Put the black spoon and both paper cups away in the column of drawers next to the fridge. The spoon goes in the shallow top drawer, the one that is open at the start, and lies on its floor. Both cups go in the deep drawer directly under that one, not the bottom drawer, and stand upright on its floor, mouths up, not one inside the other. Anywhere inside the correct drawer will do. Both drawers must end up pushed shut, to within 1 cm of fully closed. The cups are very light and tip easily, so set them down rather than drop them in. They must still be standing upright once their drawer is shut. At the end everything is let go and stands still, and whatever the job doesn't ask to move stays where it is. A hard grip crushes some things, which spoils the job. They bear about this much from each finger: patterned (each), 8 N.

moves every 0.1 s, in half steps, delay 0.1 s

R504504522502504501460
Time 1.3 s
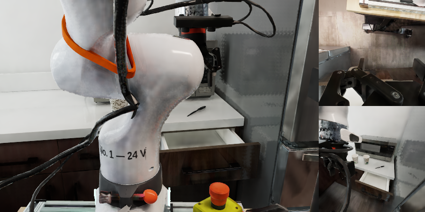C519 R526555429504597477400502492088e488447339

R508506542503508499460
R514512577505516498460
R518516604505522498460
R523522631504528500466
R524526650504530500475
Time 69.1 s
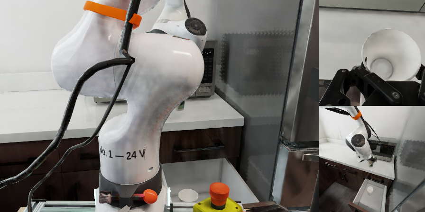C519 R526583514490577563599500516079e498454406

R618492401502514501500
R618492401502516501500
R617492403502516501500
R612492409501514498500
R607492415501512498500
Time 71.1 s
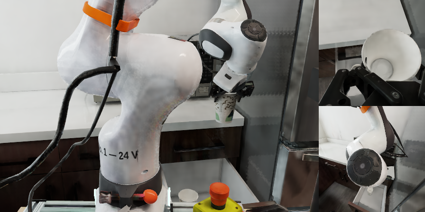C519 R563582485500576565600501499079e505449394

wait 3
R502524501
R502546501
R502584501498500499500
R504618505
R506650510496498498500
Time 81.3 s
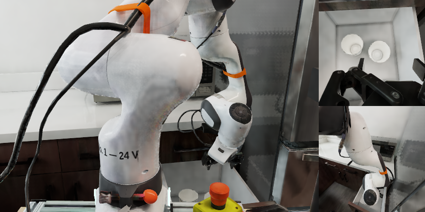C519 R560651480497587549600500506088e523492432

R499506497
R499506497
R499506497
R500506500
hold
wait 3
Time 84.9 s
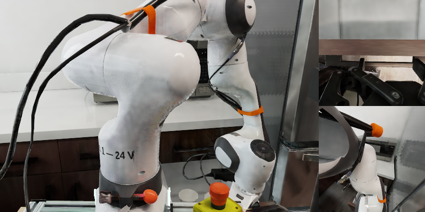C519 R561676433488596524599509513088e534507430

R491496561516502499500
R487496577519502498500
R484496602522502500500
R479496620525502499500
R477498637530502499500
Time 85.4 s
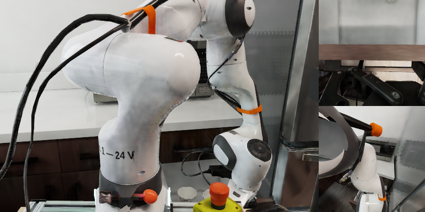C519 R560676440488595529599508514088e534507430

R474498646531502500500
R472498650531502500500
R470498651531502500500
R470498651532502499500
R470498649532502499500
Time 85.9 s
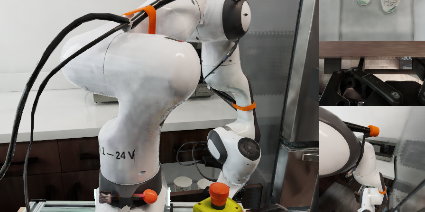C519 R556675464489589544599506514088e531509432

R471500647531502500500
R472500645530502499500
R474500646530502499500
R472500645529502497500
R473500639528500499500
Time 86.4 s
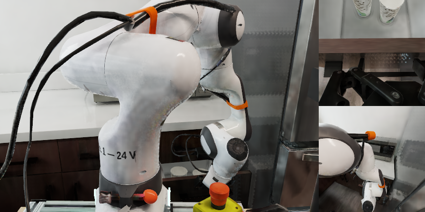C519 R552675487489581557599504513088e529514435

R473502635526500498500
R476502620523500498500
R479502611521502498500
R480502595520502497500
R482502583517500498500
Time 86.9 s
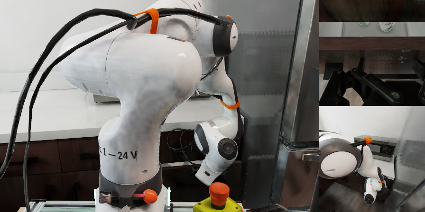C519 R549675506490574566599502513088e526520437

R485502569514500498500
R489502557513500497500
R491502543510502498500
R493502530508502497500
R493500521507500499500
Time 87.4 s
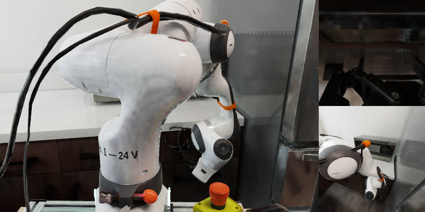C519 R547676513490571569599501513088e524523438

R494500517505500498500
R494498517505500498500
R494498517505500498500
R494498515
R494498512
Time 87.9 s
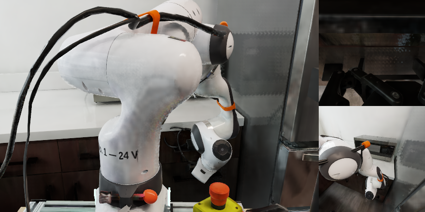C519 R547676514491570570599500513088e524524438

R495498509
R497496510
R499492488
R502486470
R505476437498500499500
R510466406496500500500
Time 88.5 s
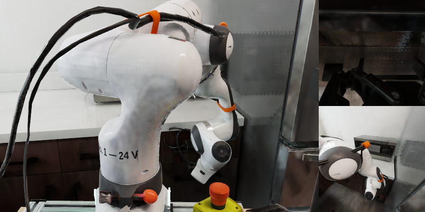C519 R547676514491569572599499513088e525523438

R514446372489500499500
R517422354487500500500
R512404353487502500500
R503390362487500500500
R493394382488498501500
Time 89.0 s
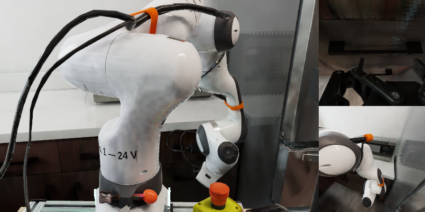C519 R551670496493573568599498512088e527513436

R488400397488498501500
R484424422492496503500
R484446440492496503500
R486464452495496502500
R490476459495496502500
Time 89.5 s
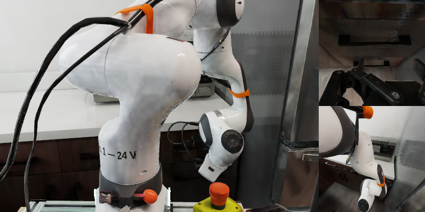C519 R551660488493575565599499512088e527500432

R491480461495496502500
R493482465
R496482469
R498484477
R498490486
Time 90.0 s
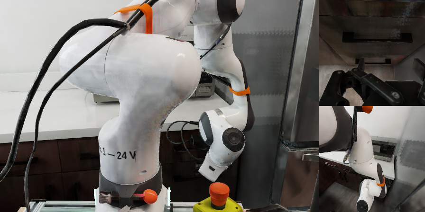C519 R550658484492576564599499514088e527498432

R498496495
hold
R499506502
R498508504
R499508502
R498508504
R498508504
R499508502
R499508502
R499508502
R498508504
R500506504
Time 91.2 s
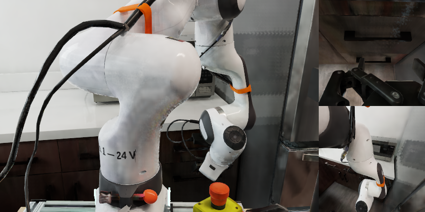C519 R549657483491577564599500514088e527496431

R502504505
R504504505
R504502502
hold
hold
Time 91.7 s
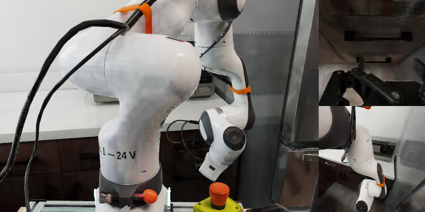C519 R549657483491576564599500514088e527496431

hold
hold
hold
hold
hold
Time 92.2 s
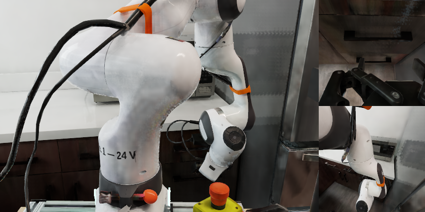C519 R549657483491577564599500514088e527496431

hold
hold
hold
hold
hold
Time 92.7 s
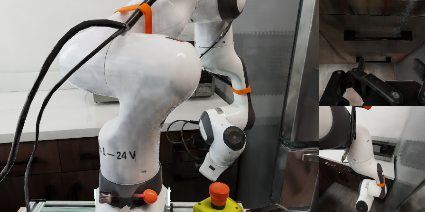C519 R549657483491577563599500514088e527496431

hold
hold
hold
hold
hold
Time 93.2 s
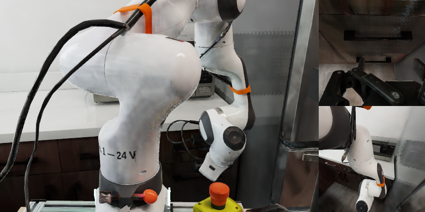C519 R549657483491577563599500514088e527496431

done
